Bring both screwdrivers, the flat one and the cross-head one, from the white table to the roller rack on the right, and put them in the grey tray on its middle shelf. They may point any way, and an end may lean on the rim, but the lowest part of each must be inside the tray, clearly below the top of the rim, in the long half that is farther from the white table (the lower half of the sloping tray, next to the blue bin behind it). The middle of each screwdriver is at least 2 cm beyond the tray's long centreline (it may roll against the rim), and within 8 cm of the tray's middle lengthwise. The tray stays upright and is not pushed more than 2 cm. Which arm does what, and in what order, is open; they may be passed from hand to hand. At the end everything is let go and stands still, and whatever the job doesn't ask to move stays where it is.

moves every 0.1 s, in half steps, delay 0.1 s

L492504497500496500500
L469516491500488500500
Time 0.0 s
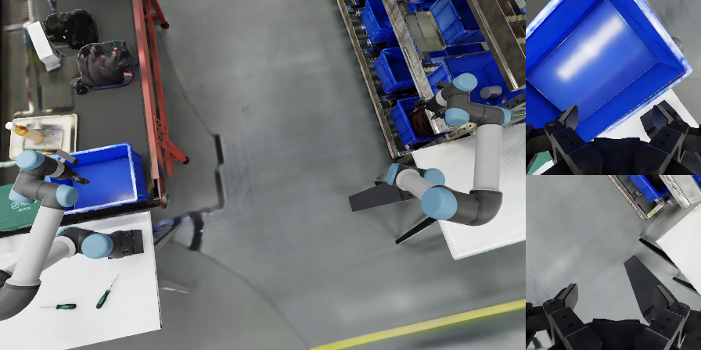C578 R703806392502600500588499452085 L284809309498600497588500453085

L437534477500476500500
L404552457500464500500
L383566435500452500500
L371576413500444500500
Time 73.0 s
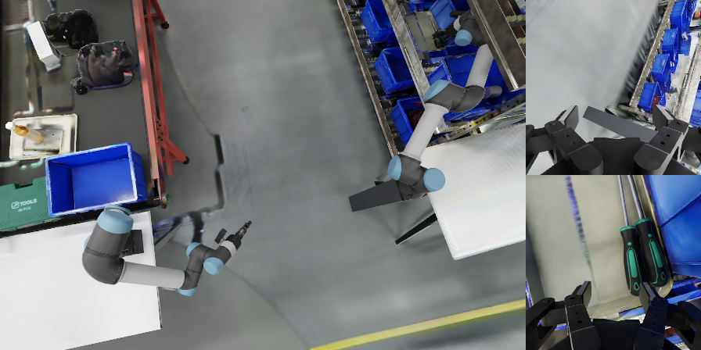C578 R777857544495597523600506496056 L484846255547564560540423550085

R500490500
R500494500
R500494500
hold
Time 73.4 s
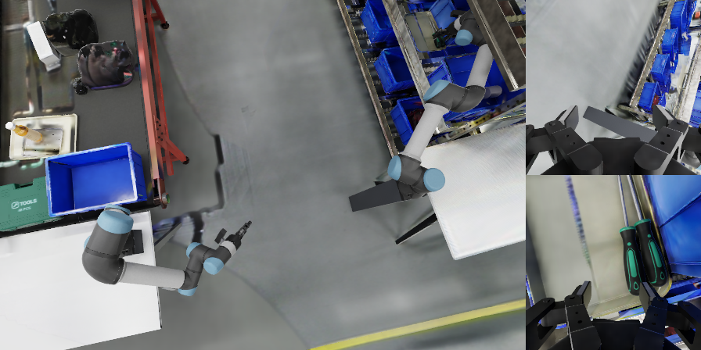C578 R777856544495597524600506496056 L484846255547564560540423550085

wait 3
R489498502500498498500
R463490504501494494500
R422480505502488486500
R378468503501484480500
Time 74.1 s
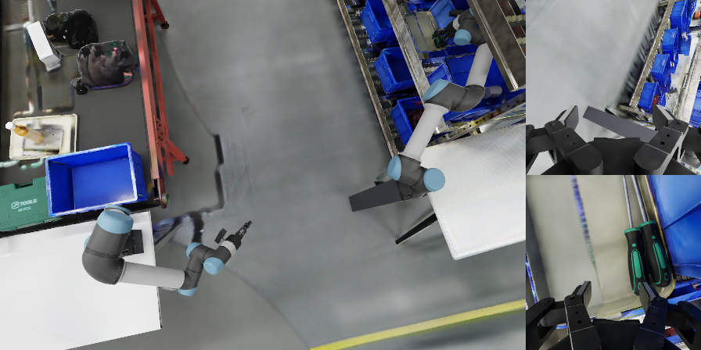C578 R771855545498597524600503499056 L484846255547564560540423550085

R342460497502480474500
R318452483503476470500
R303448466506472466500
R294446446508472465500
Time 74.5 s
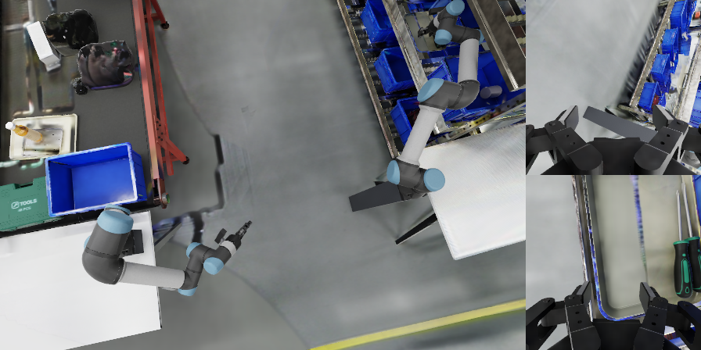C578 R745848543509596526599487511056 L484846255547564560540423550085

R297446429510474465500
R308444412510474467500
R326446403511476469500
R351452401511478473500
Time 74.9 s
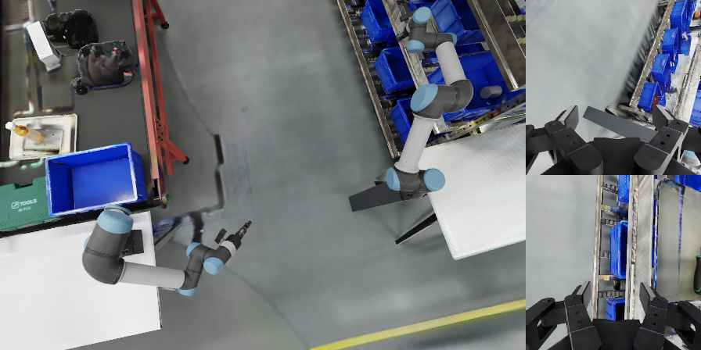C578 R705837527526590535589463527056 L484846255547564560540423550085

R379460410510484477500
R411472426507488483500
R445484452506492491500
R475494478503496496500
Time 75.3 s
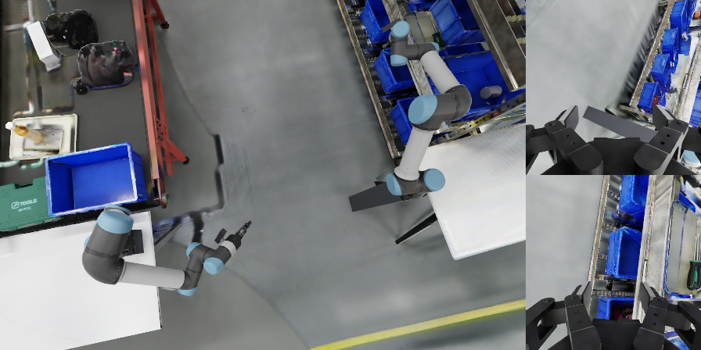C578 R688831513533584543582452532056 L484846255547564560540423550085

R493498495
R496502499
R496502499
R496502499
hold
